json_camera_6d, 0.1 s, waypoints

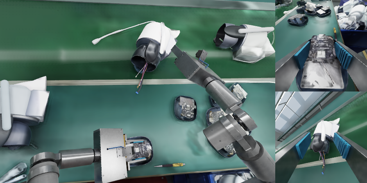R 152 -137 547, -28 -66 69, 78 26 56, 50. L 9 208 545, 75 15 64, 13 92 -38, 51. Camera 651, 10 -38 -92
{"right": {"position": [0.152, -0.137, 0.547], "rotation": [0.556, -0.701, -0.447, 0.783, 0.261, 0.564], "gripper": 0.050}, "left": {"position": [0.009, 0.208, 0.545], "rotation": [0.643, -0.372, -0.669, 0.134, 0.915, -0.380], "gripper": 0.051}}

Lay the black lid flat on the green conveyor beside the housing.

{"right": {"position": [0.152, -0.137, 0.547], "rotation": [0.556, -0.701, -0.447, 0.783, 0.261, 0.564], "gripper": 0.050}, "left": {"position": [-0.032, 0.135, 0.567], "rotation": [0.608, -0.499, -0.618, 0.383, 0.866, -0.322], "gripper": 0.008}}
